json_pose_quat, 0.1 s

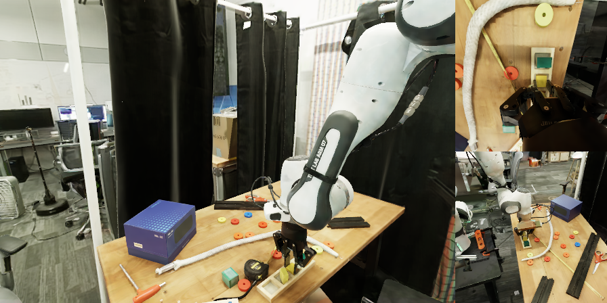R 417 -61 26, 0 0 -100, -100 9 0, 27. Camera 129 469 541, 70 -67 -25, -70 -72 -3
{"arm": {"position": [0.417, -0.061, 0.026], "rotation": [0.001, 0.675, -0.738, 0.002], "gripper": 0.027}}

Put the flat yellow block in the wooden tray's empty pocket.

{"arm": {"rotation": [0.002, 0.675, -0.738, 0.001], "gripper": 0.004}}
